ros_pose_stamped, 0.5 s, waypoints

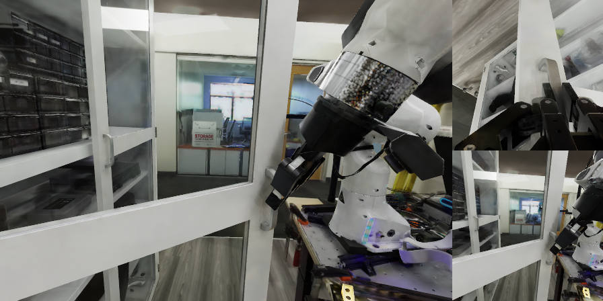R 303 268 -11, 38 -27 -88, 58 81 1, 15. Camera 375 579 126, 4 -98 -20, -100 -6 5
pose: {position: {x: 0.3025, y: 0.2682, z: -0.0113}, orientation: {x: 0.296, y: 0.924, z: -0.070, w: 0.231}}
gripper: {position: 0.0150}

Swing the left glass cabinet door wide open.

pose: {position: {x: 0.2970, y: 0.2679, z: -0.0103}, orientation: {x: 0.295, y: 0.925, z: -0.073, w: 0.230}}
gripper: {position: 0.0004}
